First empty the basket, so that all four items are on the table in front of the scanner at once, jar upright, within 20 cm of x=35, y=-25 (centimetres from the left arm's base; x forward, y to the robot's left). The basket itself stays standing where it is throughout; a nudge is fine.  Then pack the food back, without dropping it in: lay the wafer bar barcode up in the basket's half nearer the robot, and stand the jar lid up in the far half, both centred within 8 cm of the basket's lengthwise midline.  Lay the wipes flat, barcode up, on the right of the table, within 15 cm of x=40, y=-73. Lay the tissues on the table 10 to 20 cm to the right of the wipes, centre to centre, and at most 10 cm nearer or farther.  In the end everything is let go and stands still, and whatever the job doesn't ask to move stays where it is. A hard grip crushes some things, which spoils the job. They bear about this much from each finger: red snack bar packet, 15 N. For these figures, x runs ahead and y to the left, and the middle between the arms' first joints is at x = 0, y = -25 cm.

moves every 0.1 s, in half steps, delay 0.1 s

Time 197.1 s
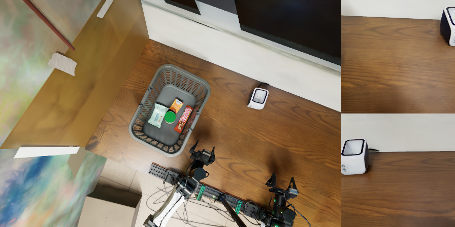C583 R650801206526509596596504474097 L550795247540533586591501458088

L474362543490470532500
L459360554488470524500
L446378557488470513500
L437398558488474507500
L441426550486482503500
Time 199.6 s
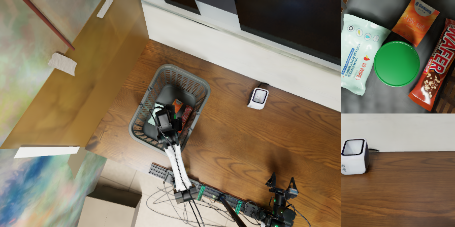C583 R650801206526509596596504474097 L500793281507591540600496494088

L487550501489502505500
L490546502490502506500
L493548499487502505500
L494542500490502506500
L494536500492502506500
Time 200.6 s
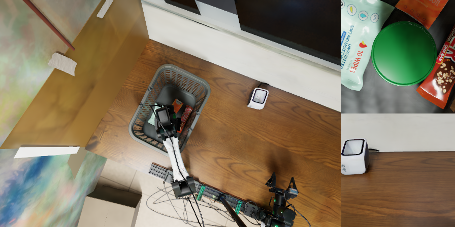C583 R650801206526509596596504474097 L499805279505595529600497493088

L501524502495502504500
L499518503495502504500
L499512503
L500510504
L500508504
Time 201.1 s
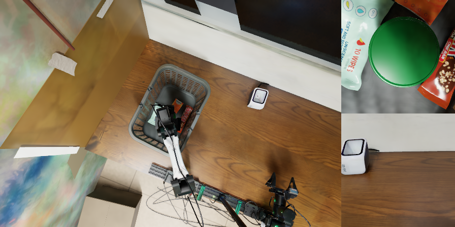C583 R650801206526509596596504474097 L499807279504596528600498493088

L500508504
L499506503
L499502503
hold
hold
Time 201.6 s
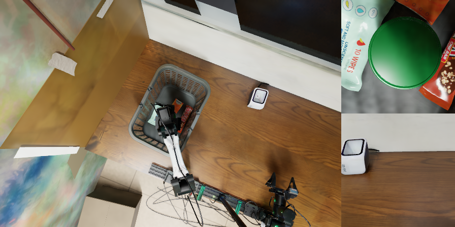C583 R650801206526509596596504474097 L499808279503596527600499493088

L503510507
L505522513
L511540521
L514554523
L512542514
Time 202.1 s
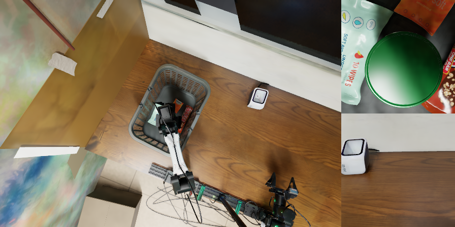C583 R650801206526509596596504474097 L500813284503596529600500490088

L507538506
L503534507
L503536507
L503534501
L503528501
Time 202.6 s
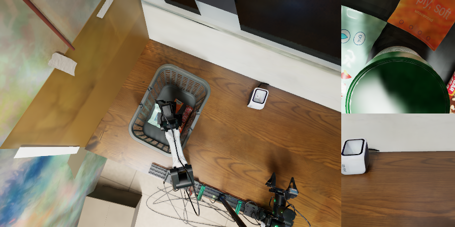C583 R650801206526509596596504474097 L501821286503596528600500490088

L501522502
L503522501
L502520499
L502520499
L500520500
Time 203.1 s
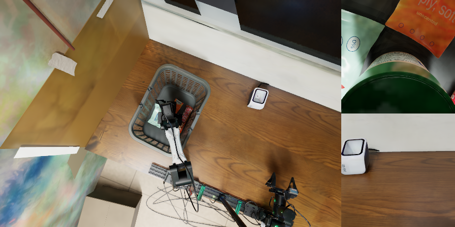C583 R650801206526509596596504474097 L501825287503596528600500490088

L502516499499496498495
L501510497499496498495
L502504495499496498492
L500502496499496498492
L500502496499496498492
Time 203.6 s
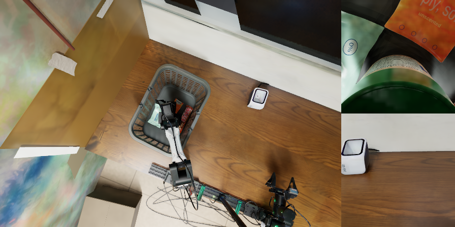C583 R650801206526509596596504474097 L501826287503596528600500491077

L501500497499496498492
L501500497499498498492
L500500500500498500492
L500500500500498500492
L502500499500500500492
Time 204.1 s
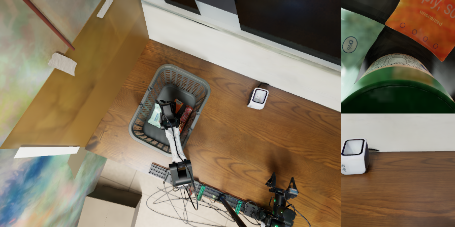C583 R650801206526509596596504474097 L501827287503596527600499492066

L502500499500500500495
L502500499500500500495
L502500499500500500506
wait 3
L502476499500500500490
L499450498
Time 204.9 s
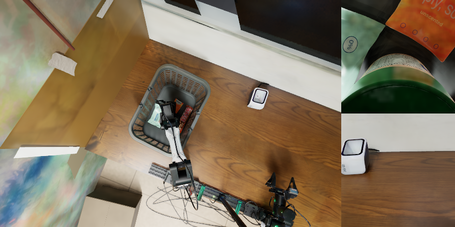C583 R650801206526509596596504474097 L501827287503596527600499493066

L503406497
L501362502509502501490
L500328511523502503490
L497360519528502504490
L500364506525502503490
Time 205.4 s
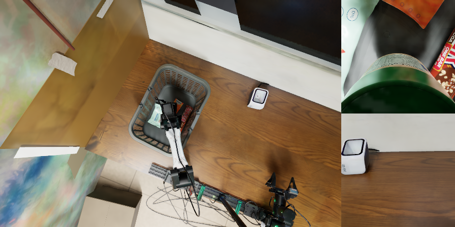C583 R650801206526509596596504474097 L503810283503597523600498493066

L507366491519504503490
L512344487523504503490
L520322496535506505490
L524320496537508506490
L535328501539510506490
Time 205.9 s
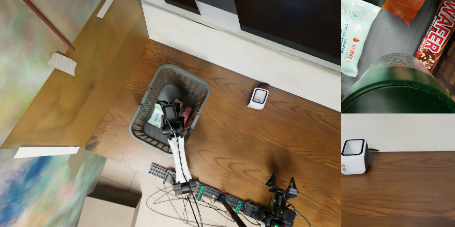C583 R650801206526509596596504474097 L506786279503595530599500490066

L543338504542510507490
L560352503541514505490
L572360496540514503490
L572384490533514502490
L566406488529512501490
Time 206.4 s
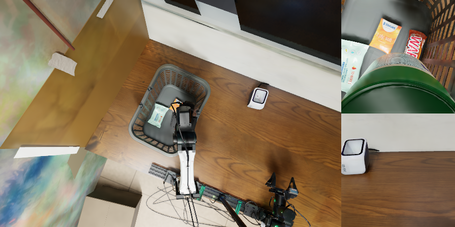C583 R650801206526509596596504474097 L521762280507588548597505478066

L563428485522510500490
L564442482519510499490
L564454482516510498490
L564462482514510498490
L562470483512510497490
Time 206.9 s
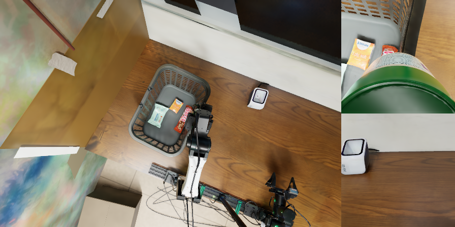C583 R650801206526509596596504474097 L537758278513586550594506467066

L563478485510508498490
L560492488507508497490
L556504490504508498490
L551520492500508500490
L552524494500508500490
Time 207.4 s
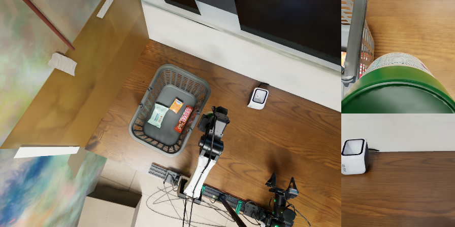C583 R650801206526509596596504474097 L552761276518586548590505457066

L548532495496508502490
L546536496494508502490
L544544501495506504490
L544552506493506505490
L539558506492506506490
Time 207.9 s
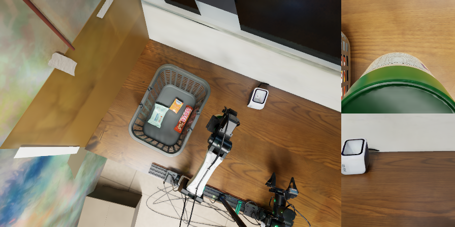C583 R650801206526509596596504474097 L564771274520589542586504450066

L537556506493506505490
L536558504493506505490
L536558503493506505490
L534560503493506505490
L532562504493506505490
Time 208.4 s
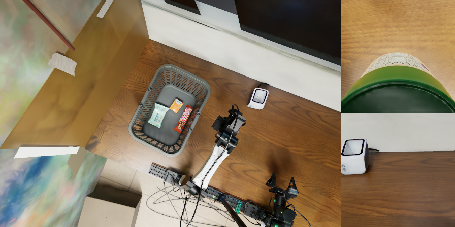C583 R650801206526509596596504474097 L572785273519592534583503444066

L530564505493506503490
L530564505493506503490
L529566503493506503490
L531566502492506501490
L529566501492506501490
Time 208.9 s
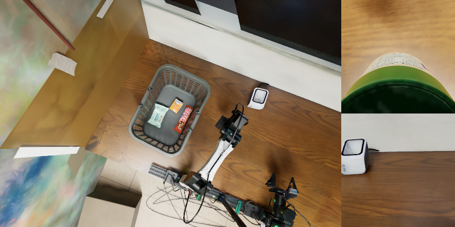C583 R650801206526509596596504474097 L578800273517594528580503441066

L529568501492506501490
L526568500494506500490
L526570500494506500490
L523570499494506500490
L522568500493506499490
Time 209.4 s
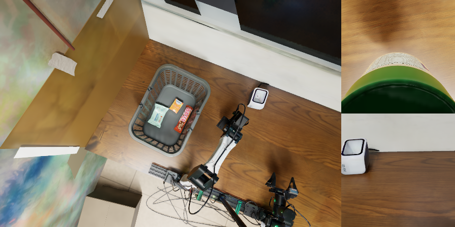C583 R650801206526509596596504474097 L583816274516596525578503438066

L514546498495504498490
L508540499
L509534501
L509536501
L508532499
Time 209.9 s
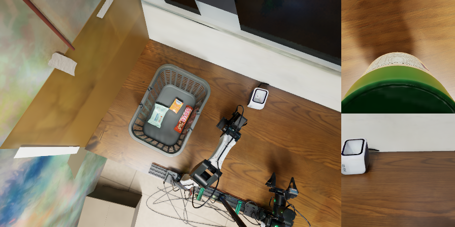C583 R650801206526509596596504474097 L584826273516596523578502437066

L507526501
L508520503
L506518504
L505518502
L505518502
